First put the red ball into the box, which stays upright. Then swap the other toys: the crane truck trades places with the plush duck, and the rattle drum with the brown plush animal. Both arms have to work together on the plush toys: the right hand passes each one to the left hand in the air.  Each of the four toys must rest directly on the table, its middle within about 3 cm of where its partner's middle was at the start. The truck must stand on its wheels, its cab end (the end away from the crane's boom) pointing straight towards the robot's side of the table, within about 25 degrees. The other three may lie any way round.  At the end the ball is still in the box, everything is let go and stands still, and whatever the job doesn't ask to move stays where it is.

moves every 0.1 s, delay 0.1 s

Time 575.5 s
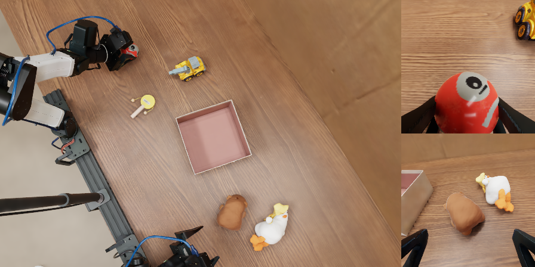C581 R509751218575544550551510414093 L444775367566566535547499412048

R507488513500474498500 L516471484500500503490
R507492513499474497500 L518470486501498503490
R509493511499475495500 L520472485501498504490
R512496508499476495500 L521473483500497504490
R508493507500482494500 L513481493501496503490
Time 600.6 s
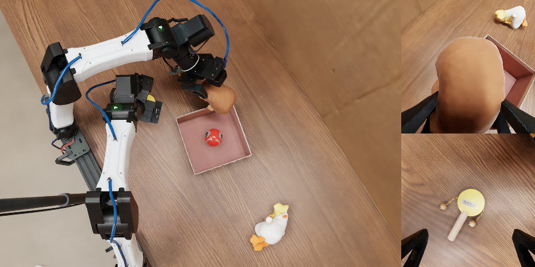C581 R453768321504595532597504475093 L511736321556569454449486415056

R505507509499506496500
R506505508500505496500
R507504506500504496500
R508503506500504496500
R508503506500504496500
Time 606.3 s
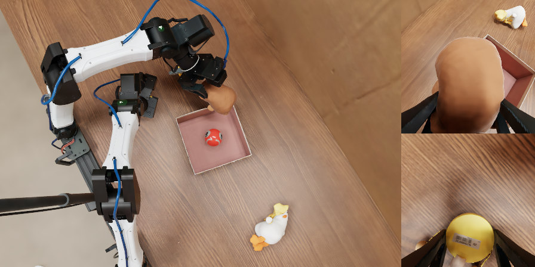C581 R454786327508594532596501473049 L510736321556569454448486416055

hold
R500485497
R500470494
R500465496
R500455495503500503490
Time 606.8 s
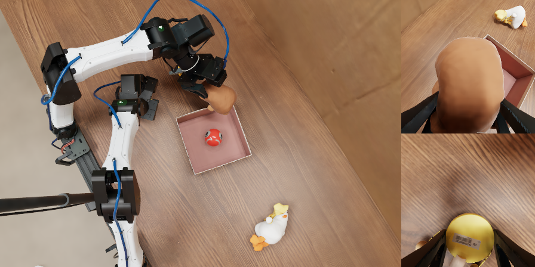C581 R456786323510596527596498472049 L510736321556569454448486416055

R501448491504500504490
R500450494506499505490
R501458487505499506490
R500469475501498508490
R500475466499498509490
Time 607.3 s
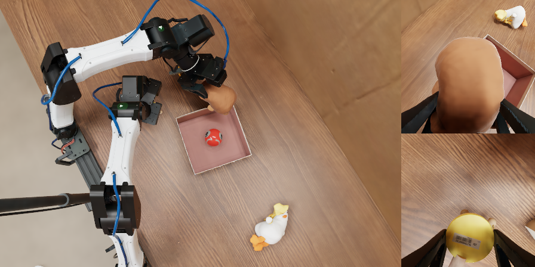C581 R459774318511596526595497469049 L510736321556569454448486416055

R500476466500497510490
R499474467501497510490
R498475466501496510490
R494480479502496509490
R494482479503496509490 L488506505501500501490
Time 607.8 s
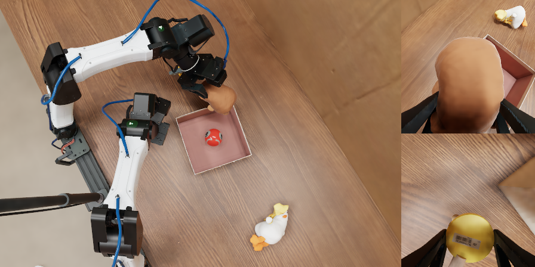C581 R465769301507598519594500466049 L510736321556569454448486416055

R495484475503496510490 L475512511
R498483468503497510490 L463518516501500502490
R497481478504496509490 L469511512
R497483479505496509490 L469506508502501498490
R498486475505496509490 L465507504502502498490
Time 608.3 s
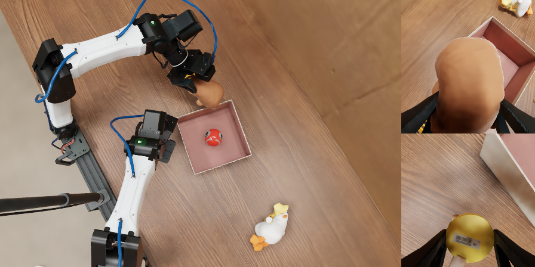C581 R469765286501599515593504464049 L501742326554572456451484414055

R501487469506496510490 L459511505501502498490
R498486480507496508490 L469508504501502498490
R499487481508495508490 L469509501500503497490
R502489479509495507490 L465511497500503497490
R507490474510496507490 L459513498500502497490
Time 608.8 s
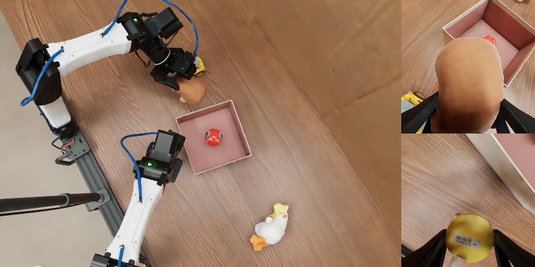C581 R474763272496599516592509462049 L488748330553573457451485414055

R503489485510495506490 L469508497500502497490
R505491487511494504490 L469508494500503496490
R509494486512494503490 L466512491499503497490
R514495480513495502490 L460516490498502497490
R509493489512494502490 L470511492499502497490
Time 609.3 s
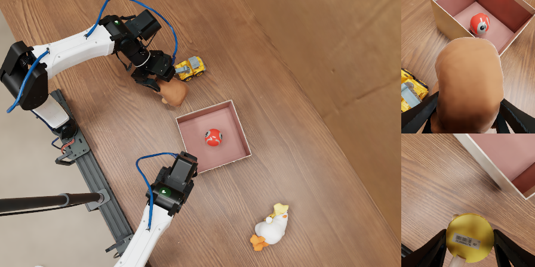C581 R482763260496597522590513459049 L473754330552574457451485414055

R510495490512492500490 L471511488499502496490
R515497490512492499490 L468513485499502495490
R520499485512493497490 L462517483498501496490
R513497493511492498490 L472512486498502496490
R513499493509492497490 L478514486498502496490
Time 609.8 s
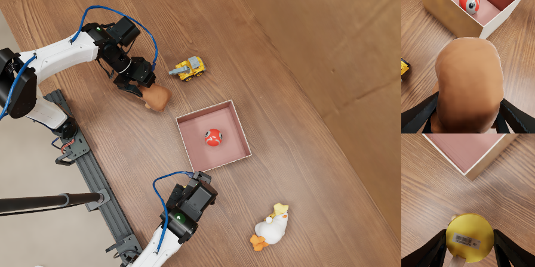C581 R492765249500596529590512458049 L460760327553573457451485414055

R517501492508492496490 L480517485498502496490
R523504487508493495490 L476522483498501496490
R514501494507492496490 L482515486498501497490
R513503493506492496490 L489512489498501497490
R517506490505492495490 L496511492499501497490
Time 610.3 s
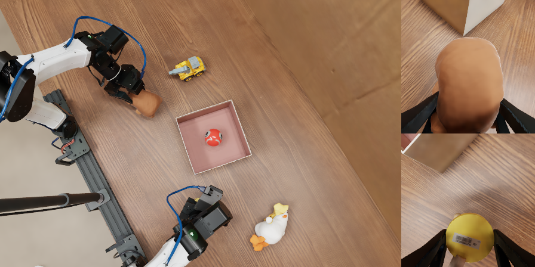C581 R501768241505595530590508458049 L452767324554572456450485415055

R522509484504493495490 L495515491498500498490
R513506493503492497490 L495512490497500499490
R515510496502492498490 L494513489496500500490
R522514497502493497490 L495515490496500500490
R520512498502494498490 L494514490495500500490
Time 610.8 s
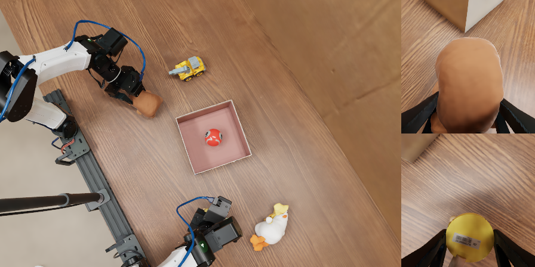C581 R511772233511595529591502459049 L452770325556572458449490415055

R522511507503493499490 L494512490495500500490
R529509516504494498490 L495510491495500500490
R536508522505495498490 L495508490495500500490
R532507521504496498490 L495507490495500500490
R528504521504496498490 L496505490496500500490
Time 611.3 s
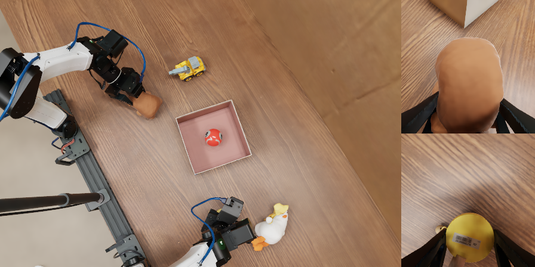C581 R520780232510596527592502460049 L451773324555572458449489415055

R523497519505496497490 L496505490496500500490
R521497519506496496490 L496505490495499500490
R519499518506496496490 L496505490495499500490
R518500517505496497490 L497503492496500500490
R517499517505496498490 L499502496
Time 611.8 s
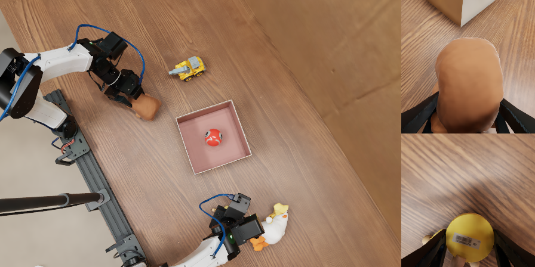C581 R525784234510596526592501461049 L450774323555571456449487415055

R517497517505496497490 L500501498
R517497517506496496490
R517498517506496497490
R516498516505496497490
R513497515505497498490
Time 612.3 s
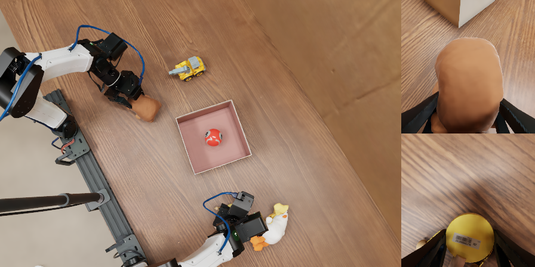C581 R528786236510596527592501461049 L450774322555570455449486415054

R509497513505497498490
R508497513505497498490
R507497512505496499490
R507497512504496499490
R507497512504497499490
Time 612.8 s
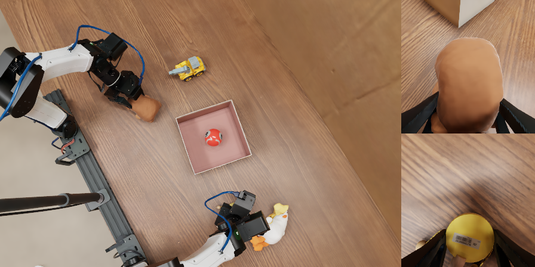C581 R530786237511596527592500461049 L450774322555570455449486415054

R505497511504497499490
R502497509504497500490
R501497508503498500490
R500497506
R501498503
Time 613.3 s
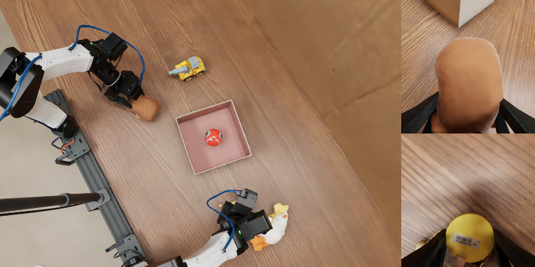C581 R531786238511595530593501463049 L450774322555570455449486415054

R501498502
R501498501
hold
hold
hold
R500499501500500499521 L500500500500499500539
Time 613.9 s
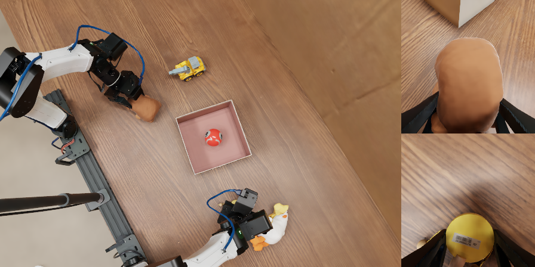C581 R531785239511595531593501463049 L450774322555570455449486415054

R500499500500500499521 L500500500500499500539
R500499500500500500517 L499500500500500500529
hold
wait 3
R499482496 L495485506500499500500
R500464492501501500500 L491471513
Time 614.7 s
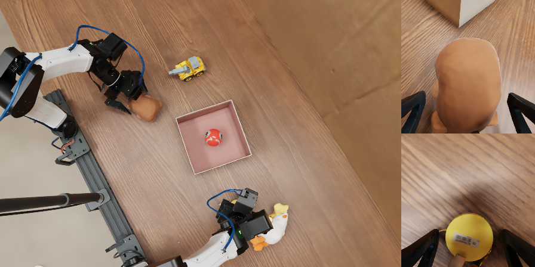C581 R531785239510595531593502463068 L450774322555570454449484415091

R508451492503503497500 L500468521505497498500
R517445493505505494500 L512471527510496496500
R517452492504506496500 L512477521507495499500
R516458489504508498500 L516483519505491503500
R518459487505509498500 L521487520505488505500
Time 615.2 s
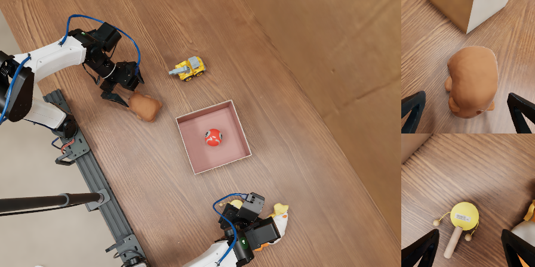C581 R533770237512594532592502460068 L449766327557570457454485413091

R519459486506511498500 L523490520505485507500
R523461483507514497500 L526490520504482508500
R526465479509516498500 L529490522504480509500
R521474480508515499500 L525490520503482508500
R521489478508516499500 L526490521503480508500
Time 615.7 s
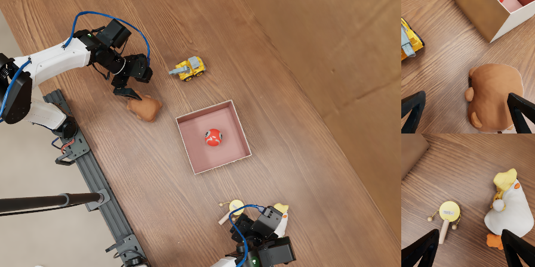C581 R542755229518592536585504447068 L459764333559576471471486405091

R521504476508516500500 L528492523504479509500
R519509478507515501500 L525494521504482508500
R511522480506512503500 L527495523504479509500
R507533483506510505500 L531495526504477510500
R502538484505509507500 L537493529505475510500
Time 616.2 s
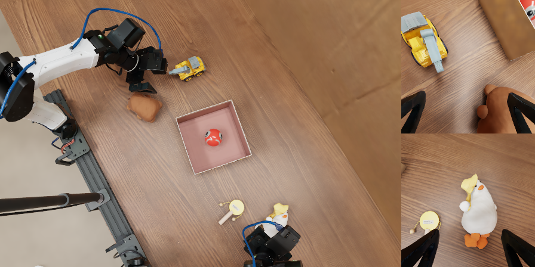C581 R552753222531587540576503435068 L469762339556581485492487401091

R499537485505509508500 L538493532506473510500
R496527491503506506500 L525494525506479507500
R494521493503505506500 L523494524506479506500
R494519495502504505500 L522493523506481506500
R495519494502504505500 L526492522506482506500
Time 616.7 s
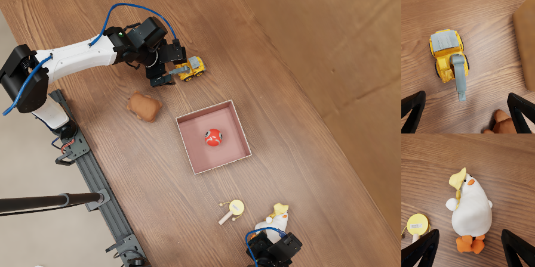C581 R555759218532586541571506430068 L480761346549587500517491402091

R494519495502504506500 L517494517506486505500
R493518495502504506500 L514494515506487504500
R493517495501503506500 L513494514505489504500
R493516495501503506500 L515493514505490503500
R493515495501503505500 L514494513505491503500
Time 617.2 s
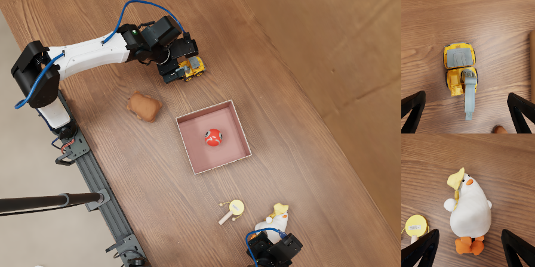C581 R555760218532585541571507430068 L486761350544590508531494405091

R493515496501503505500 L513494511505491503500
R494512497501502504500 L513494511505492502500
R497508498501502503500 L512494511505492502500
R499503499 L511494510505493502500
L509494508505495502500
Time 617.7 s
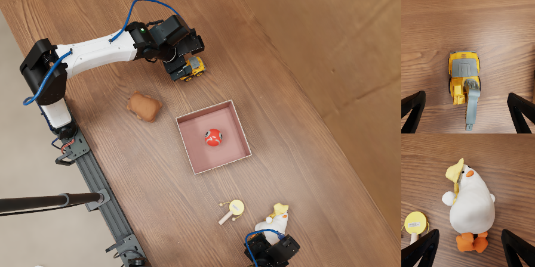C581 R553764217529586541569511428068 L489760352541590512537495407091

L507494506505496501500
L506495506505497501500
L506495505504498501500
L506495505504498501500
L506494505504498500500
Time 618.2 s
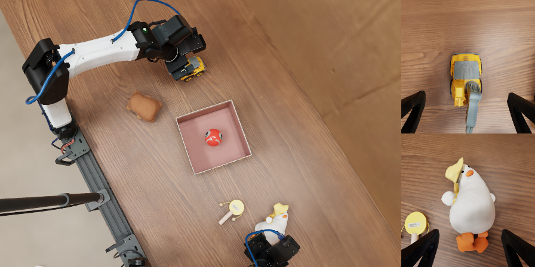C581 R553764217529586541568511428068 L490760353539591514541497409091

L504495504504499500500
L502498503
L502498502
hold
hold
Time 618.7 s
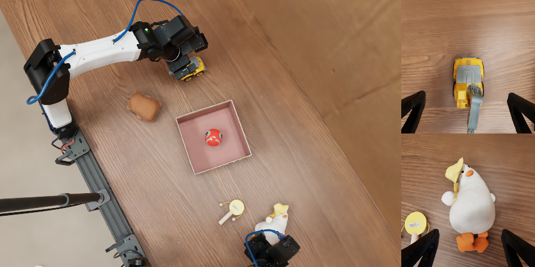C581 R553764217529586541568511428068 L491759354538591518542500409091

hold
hold
R504510503499498500525 L505515501499499500488
R507521507499497500525 L511528502499497500488
R505522507499497501512 L508530500498497501493
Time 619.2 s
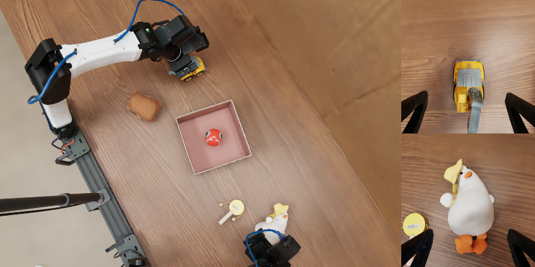C581 R554765217530586541568511428087 L493760355540590519542501409083

R501523507499497501500 L502533498498498503500
R502519509499497500500 L500530499
R502518510499497500500 L498533499498499503500
R500517509 L494533497497499504500
R500515508 L492525496498499504500
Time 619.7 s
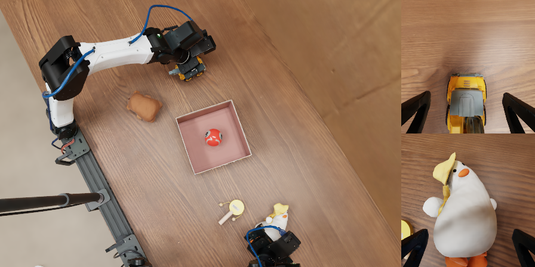C581 R557773218530586542569511429092 L499769357541589520544500410080

R500513507 L491516495498500503500
R499513507 L491511495498500503500
R499512506 L491511495498500503500
R500511506 L491511495498500503500
R500511505 L491511495498500503500
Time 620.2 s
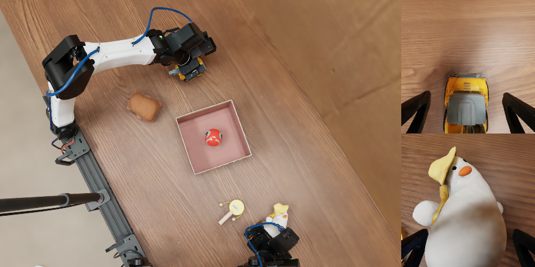C581 R557778220529586542570511429092 L498772357540590520544500410080

R500511505 L493508496
R499509504 L496505498
R499506504 L498502499
R499504503
R499503503
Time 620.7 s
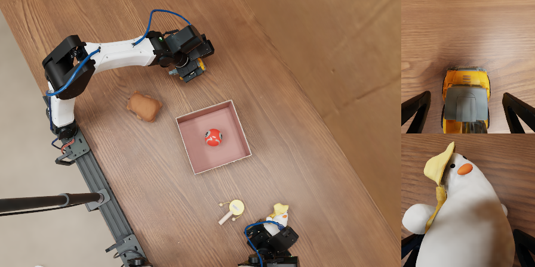C581 R557780221529586543570512430092 L497775356538591518544500410080

R499503502
R499503502
R499503501
R500502500
hold
hold
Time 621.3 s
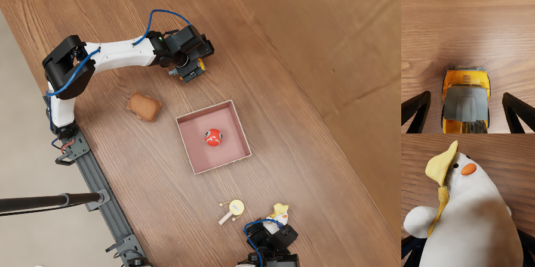C581 R557781222528586542570511430092 L497775356538591518544500410080

hold
hold
hold
L500500500500500500460
L500500500500500500460
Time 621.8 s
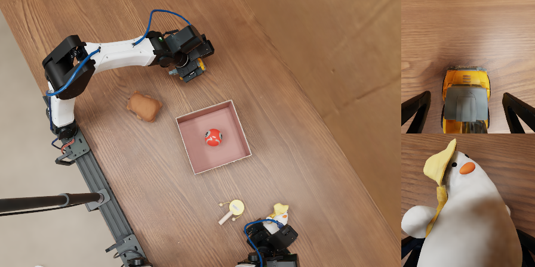C581 R557781222528587541570511429092 L497775356538591518544500410070

L500500500500500500460
L499501500500500500460
L499501500500500500460
L499501500500500500460
L499501499500500500460
